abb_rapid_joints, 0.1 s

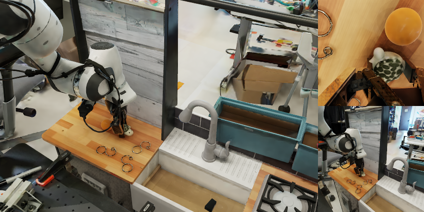R joints 38 66 -18 -90 26 154 65, 617 211 121, 5 -7 -100, 84 54 1, 51. Camera 80 -349 882, 61 45 -65, 60 -80 0
MoveAbsJ [38.1,66.3,-18.5,-90.3,25.8,154.4,64.7], vmax, fine, tool0;
g_MoveTo 51.1;

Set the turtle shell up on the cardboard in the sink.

MoveAbsJ [38.0,65.3,-18.4,-91.4,25.6,153.9,64.0], vmax, fine, tool0;
g_MoveTo 10.4;
